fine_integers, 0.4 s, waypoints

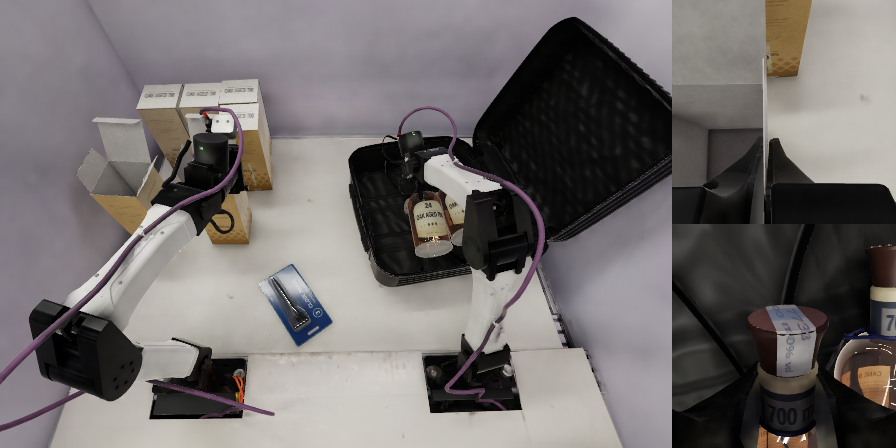R 486 -251 74, 54 -27 -80, 3 -94 33, 33. L 401 228 244, 87 2 -49, 2 -100 -1, 3. Camera -108 10 852, 52 -2 -85, -1 -100 1
48551,-25144,7380,27087,1712,7832,3292,40077,22756,24444,-26967,-196,-15821,341

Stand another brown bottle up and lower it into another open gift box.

49269,-24879,11581,26386,1045,10025,0,40384,23664,24409,-26853,-335,-16108,10
